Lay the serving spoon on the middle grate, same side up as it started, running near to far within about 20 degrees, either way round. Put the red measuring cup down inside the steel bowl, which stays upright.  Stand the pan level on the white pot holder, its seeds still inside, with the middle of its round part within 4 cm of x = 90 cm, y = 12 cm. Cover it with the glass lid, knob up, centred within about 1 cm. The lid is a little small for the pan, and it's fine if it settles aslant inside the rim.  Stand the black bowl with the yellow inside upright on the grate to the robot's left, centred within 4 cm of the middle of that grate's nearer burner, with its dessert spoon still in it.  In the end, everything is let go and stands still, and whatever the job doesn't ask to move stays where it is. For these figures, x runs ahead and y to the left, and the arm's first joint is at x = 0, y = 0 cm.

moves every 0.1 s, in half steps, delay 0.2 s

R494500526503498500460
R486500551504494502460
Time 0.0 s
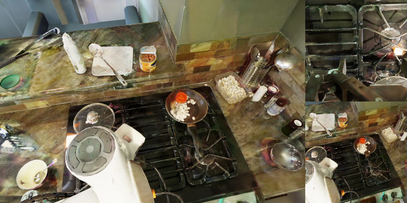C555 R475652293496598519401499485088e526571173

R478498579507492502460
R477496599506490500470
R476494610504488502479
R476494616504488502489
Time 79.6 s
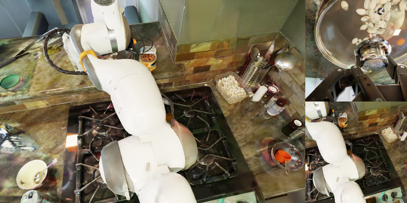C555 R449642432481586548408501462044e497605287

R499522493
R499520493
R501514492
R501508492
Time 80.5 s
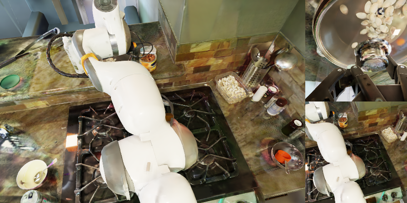C555 R449645433481586548408501462044e498605287

R501506489
R501510489
R499508493
R499506496
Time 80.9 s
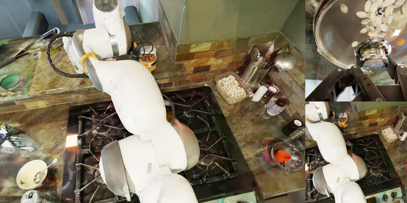C555 R449645432481585548408501462044e498603287

hold
hold
hold
hold
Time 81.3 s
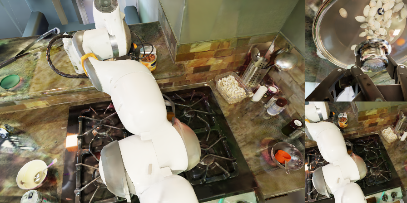C555 R449646431481586547408500462044e498602286

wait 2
R498500501500502500518
R498500501500502500518
R500500503500502500518
R500502500498502501513
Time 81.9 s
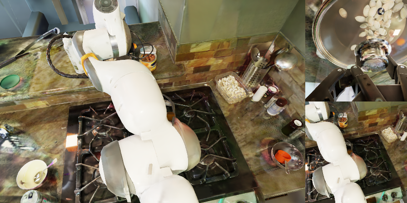C555 R449645431481586548408500462050e498602286

R500510500
R500516500
R500516500
R500514500
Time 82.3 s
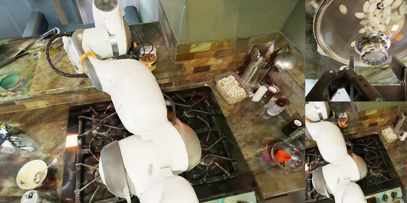C555 R449644432480585548408500462062e498602286

R500512500
R500506500
hold
hold
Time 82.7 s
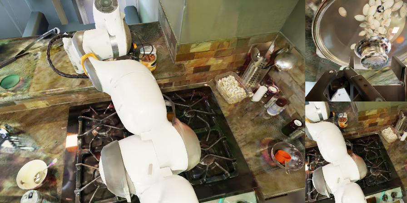C555 R449646431480586548407500462062e498602286

hold
hold
hold
hold
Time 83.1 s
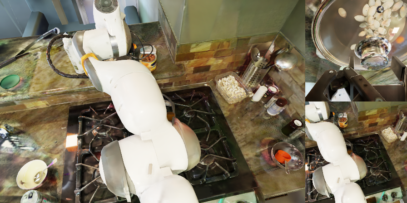C555 R449646431480586548407500463062e498602286

hold
hold
hold
hold
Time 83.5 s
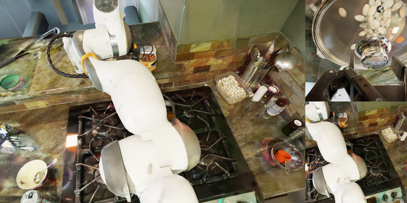C555 R449646432480586547407500463062e498603286

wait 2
R502474493
R504448486
R500424469496490498500
R495408451493482498500
R478426432487472498500
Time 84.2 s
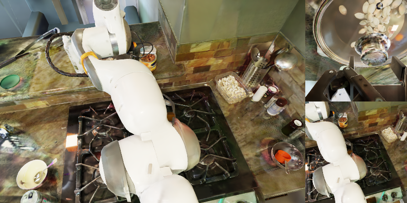C555 R449640430480586547408499462062e498601286

R465452419486464496500
R463480423486466496500
R459502422486464493500
R457514416485464492500
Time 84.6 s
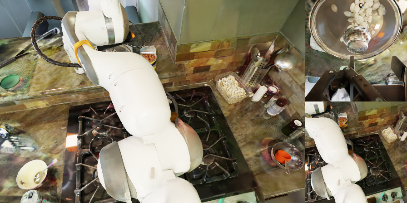C555 R444632422474588539413497451062e498598284

R457518413485464492500
R456518409485464492500
R456518406487464490500
R456520406487464490500
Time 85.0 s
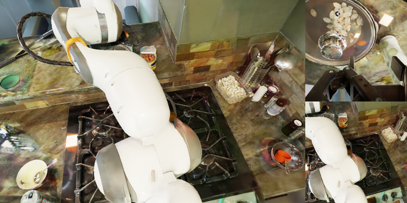C555 R436634412471591528422494438062e497596282

R455522404488462489500
R455524404488462489500
R455526404488462489500
R458528405490464488500
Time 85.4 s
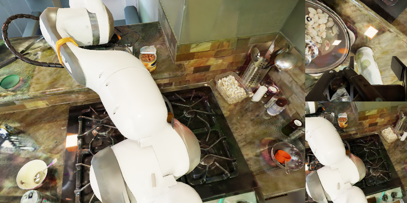C555 R426637399469594515435491425062e496594280

R459530406490464488500
R460530408491464489500
R460532408491462489500
R462534409492462488500
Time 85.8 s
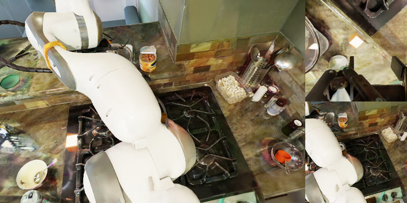C555 R418641388471596505446488416062e494593279

R464534409492462488500
R466536411492462488500
R467538412493462485500
R469538418494464487500
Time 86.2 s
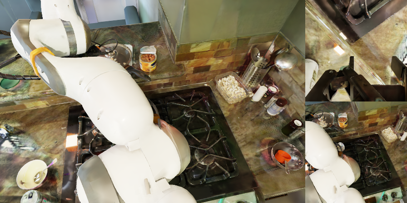C555 R410646376474596494462484409062e491592277

R470542423495462485500
R470548425495462485500
R471550430497462487500
R470554431497462487500
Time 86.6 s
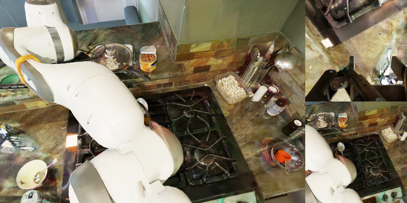C555 R403651362480597483479479404062e488593276

R470554431497462487500
R473554431497462487500
R471554430498462489500
R470554431498462489500
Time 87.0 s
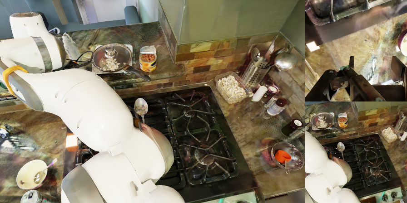C555 R397658351488596476495475403062e483595276

R471556430498462489500
R471556430498462489500
R471558430498464489500
R471558430498464489500
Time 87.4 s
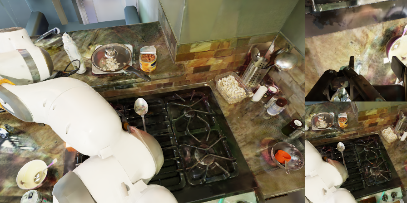C555 R391665341495596471508472404062e479598275

R481542450501472492500
R481542450501474492500
R479540447501476492500
R476544441501474492500
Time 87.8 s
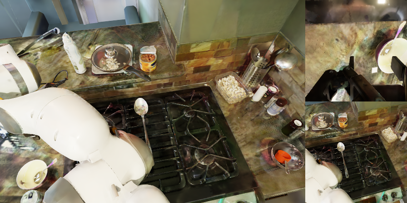C555 R386672331502595468520468407062e475600274

R480538452502478493500
R482534457505482493500
R486528465506486495500
R490524469505488496500
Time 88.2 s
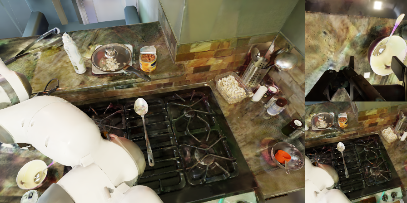C555 R382677323507594466527465410062e472602272

R491522474506490498500
R492520478506492498500
R493520482506492498500
R491518487509492498500
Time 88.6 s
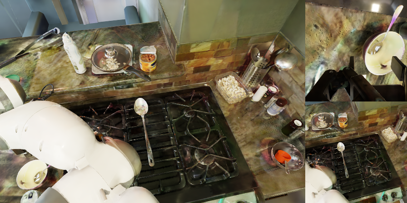C555 R379679317509593465529464412062e470603271

R491518487509494498500
R491518487509494498500
R490518488509494498500
R492516494510496499500
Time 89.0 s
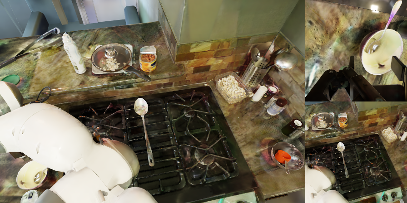C555 R378680315510593465531463412062e469603271

R496516498508496501500
R497514503508498501500
R498512504508498501500
R498512504508498501500
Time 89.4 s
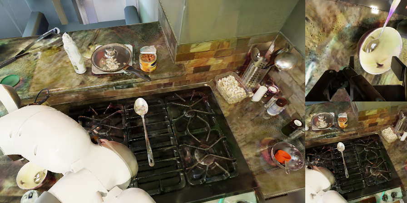C555 R378681314511593464531463413062e469603270

R498512504508498501500
R500508503507498499500
R503504500507498499500
R504498499
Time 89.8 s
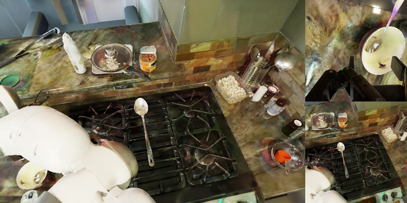C555 R377683314511594466532465412062e469603270

R504494499
R506492498
R506496500
R504500502
